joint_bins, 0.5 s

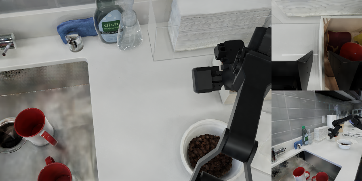R joints -31 142 123 -46 -16 -29, 514 -260 39, 48 2 -88, 2 -100 -2, 32. Camera 146 2 768, 44 -4 -90, -10 -100 0

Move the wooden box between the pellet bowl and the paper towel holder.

127 123 131 119 128 127 86
